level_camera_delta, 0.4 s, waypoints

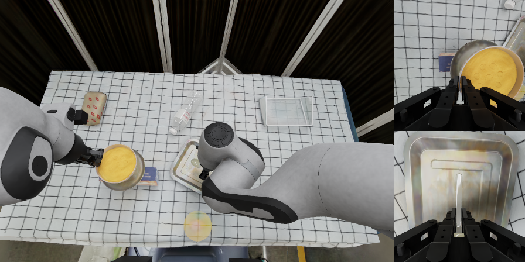R 72 793 185, 1 100 -1, -42 0 -91, 8. L -263 600 154, 14 99 0, 99 -14 0, 5. Camera 843, 4 92 39, 100 -4 0

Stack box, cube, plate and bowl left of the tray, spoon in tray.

R499517501500500501492 L501518499500500500495
